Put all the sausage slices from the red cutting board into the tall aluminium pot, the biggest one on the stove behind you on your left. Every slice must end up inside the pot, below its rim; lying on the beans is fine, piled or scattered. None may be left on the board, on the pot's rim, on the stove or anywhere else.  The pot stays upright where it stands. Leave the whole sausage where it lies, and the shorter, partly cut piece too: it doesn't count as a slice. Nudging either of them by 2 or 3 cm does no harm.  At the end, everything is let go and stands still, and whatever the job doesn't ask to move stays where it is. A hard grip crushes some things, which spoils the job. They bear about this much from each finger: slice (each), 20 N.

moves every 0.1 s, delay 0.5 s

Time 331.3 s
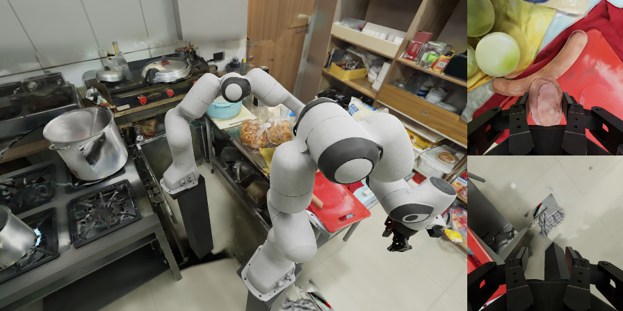C543 R650707355500600500486500401048e556574349 L610720472501600500594499466041e501609484

L503501500
L503500500
L503501500
L503501500
L503501500
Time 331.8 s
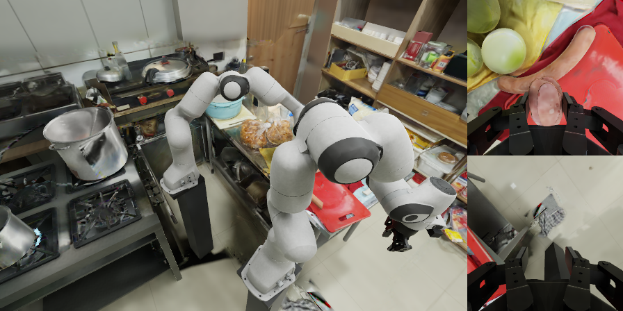C543 R650707355500600500486500401048e556574349 L608720471500600500594500465041e500607484

L503501500
L503501500
L503501500
L502501500
L501502500
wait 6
L499499500
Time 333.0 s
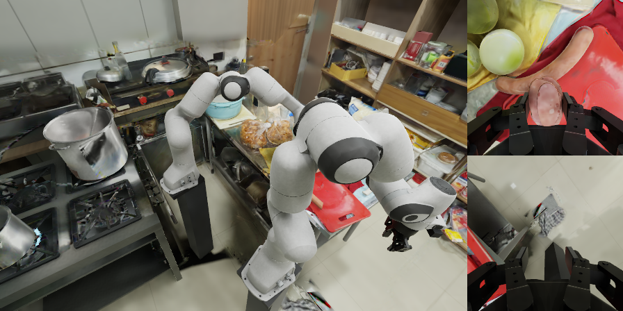C543 R650707355500600500486500401048e556574349 L608721471500600500594500466041e500608484

L498498501
L492495504
L487491508
L474484516500498500500
L461477525501496500500
L442468536501494500500
L428461544501493500500
L410456553501490500500
L396454559502488499500
L383455564502486499500
L375456566503484499500
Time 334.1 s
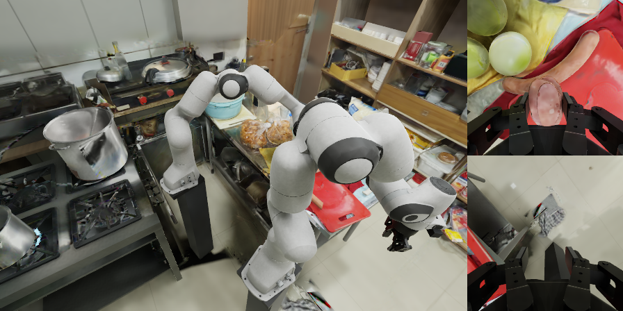C543 R650707355500600500486500401048e556574349 L605718474499600499595500468041e496604485

L370461567504481499500
L368464566504478498500
L368469564504475498500
L368472562503473498500
L368475559503471499500
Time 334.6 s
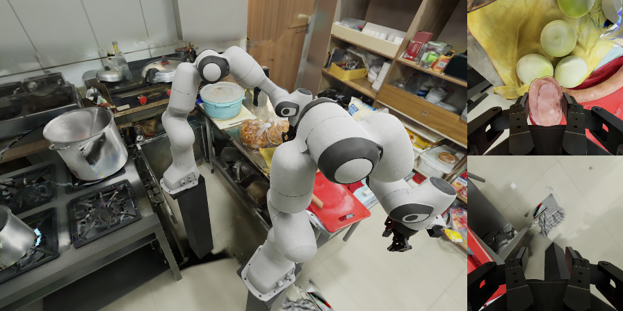C543 R650707355500600500486500401048e556574349 L578703494498600497598501481041e475586485

L368477556502469499500
L370479552502466499500
L371480549502464499500
L371481545502461500500
L371483543502460501500
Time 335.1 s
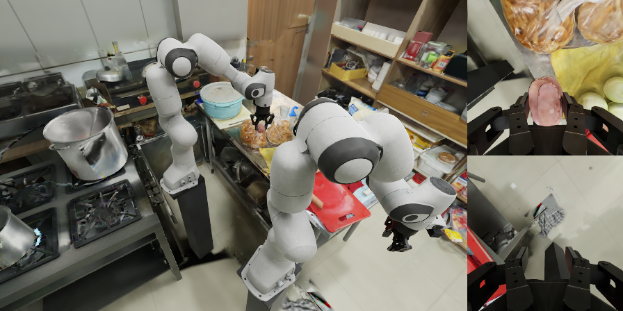C543 R650707355500600500486500401048e556574349 L536690522499600498599501511041e444574472

L370484537502458502500
L371485533502456503500
L371487524501455503500
L371488518500455503500
L370488508500455503500
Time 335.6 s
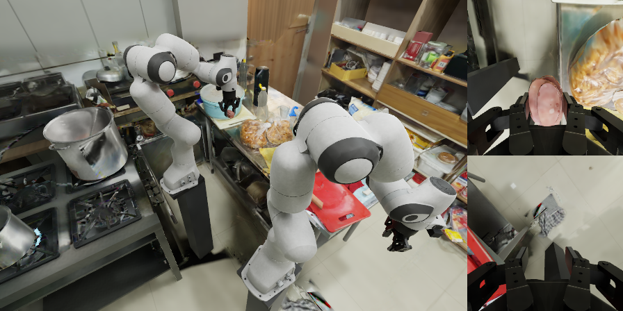C543 R650707355500600500486500401048e556574349 L491681546502600498585500553041e426576456

L370487502499455503500
L371488491499456503500
L372489483498457503500
L373491474497458503500
L375494467497459503500
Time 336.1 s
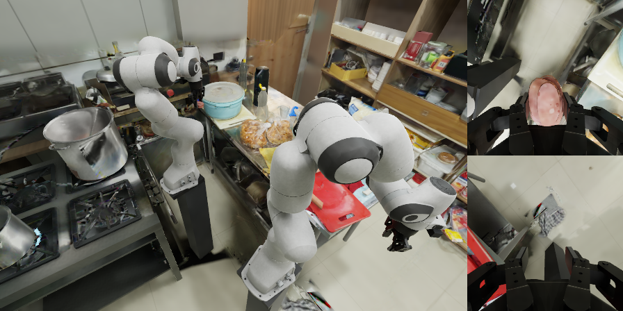C543 R650707355500600500486500401048e556574349 L443675560503600500545499589041e425578446

L377496459496460503500
L379497453496461502500
L382498447495463502500
L383499443495464502500
L384500442495467501500
